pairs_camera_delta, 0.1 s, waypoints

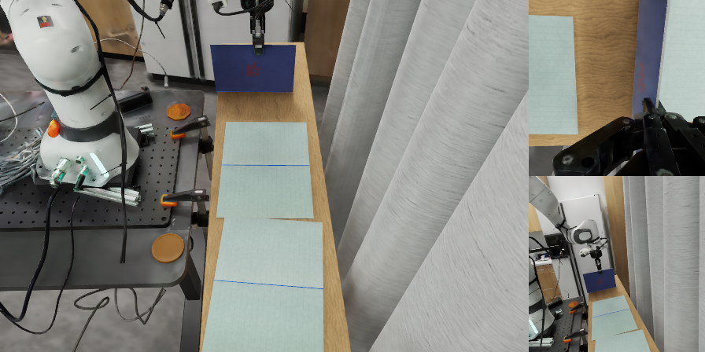R -14 -313 968, 1 59 81, -2 -81 59, 2. Camera 748, 0 -62 -79

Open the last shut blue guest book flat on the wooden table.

position x=+9 y=-25 z=+27 rotation rx=+3.9 ry=-0.2 rz=+0.1 grip=-2
